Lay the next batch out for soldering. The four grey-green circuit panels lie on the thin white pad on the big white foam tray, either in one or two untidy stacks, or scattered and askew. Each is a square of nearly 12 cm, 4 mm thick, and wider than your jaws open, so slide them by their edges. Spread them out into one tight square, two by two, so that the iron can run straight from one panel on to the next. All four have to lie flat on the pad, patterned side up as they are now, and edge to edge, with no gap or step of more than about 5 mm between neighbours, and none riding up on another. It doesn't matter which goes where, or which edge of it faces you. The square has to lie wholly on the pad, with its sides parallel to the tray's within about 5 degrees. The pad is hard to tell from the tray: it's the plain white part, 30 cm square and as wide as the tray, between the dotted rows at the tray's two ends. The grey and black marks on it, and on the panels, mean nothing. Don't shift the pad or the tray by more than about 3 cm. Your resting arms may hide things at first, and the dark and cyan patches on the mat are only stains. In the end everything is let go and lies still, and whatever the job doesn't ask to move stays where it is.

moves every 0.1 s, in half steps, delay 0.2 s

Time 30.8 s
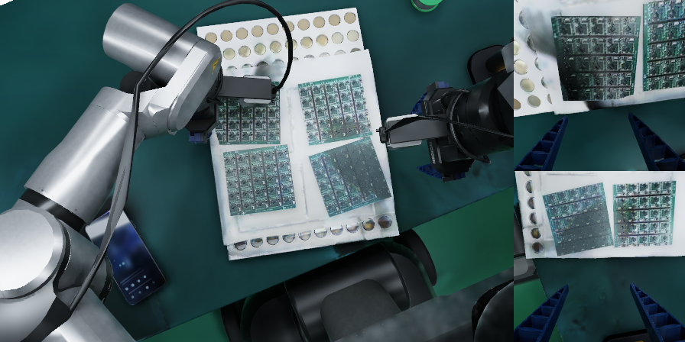C585 R562694280483599497485501599079e634602287 L477705295509600500504500400080e451615238

R475524544502500494500 Le500486506
R473522543502500494500 Le500484506
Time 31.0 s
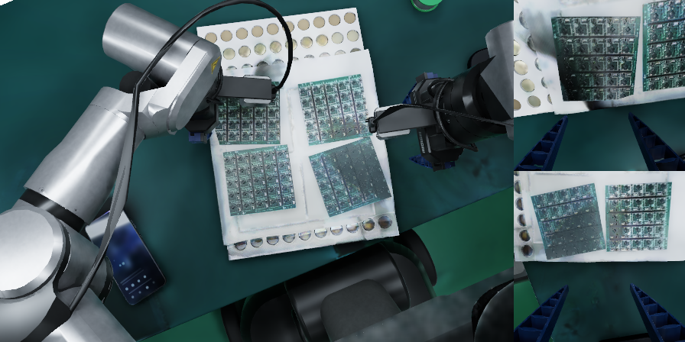C585 R559697285485599497484501599079e630604289 L477705295509600500504500400080e451615238

R476522542500500494500 L494500500
R475522539500500494500e464528509
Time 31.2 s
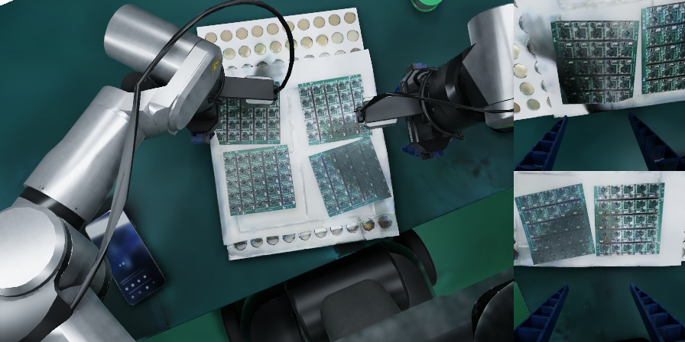C585 R557699289487599498484500599079e626606291 L478706295509600500503500400080e451614239

R479520535e469526507
R481518529502500496500
